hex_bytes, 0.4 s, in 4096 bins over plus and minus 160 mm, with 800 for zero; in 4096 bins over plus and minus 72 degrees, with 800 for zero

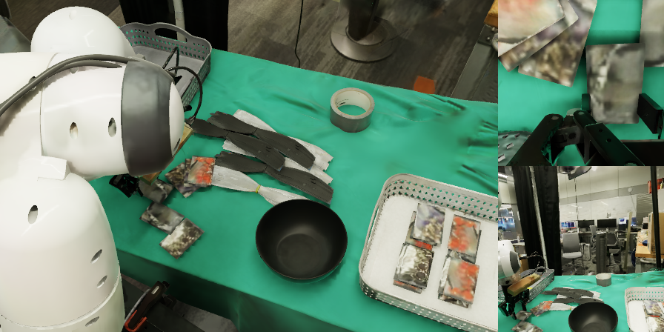R -222 963 600, 7 100 1, -52 4 -85, 47. Camera 961, 0 83 56, 100 0 0

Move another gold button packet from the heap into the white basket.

81E7FF7768008017FF9AA
